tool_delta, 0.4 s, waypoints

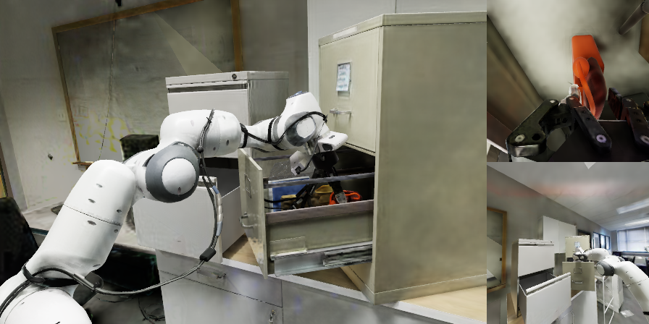R 282 359 962, 37 93 3, 12 -7 99, 44. Camera 634, -1 23 97, 100 6 0

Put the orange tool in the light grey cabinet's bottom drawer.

R497504501496501500460
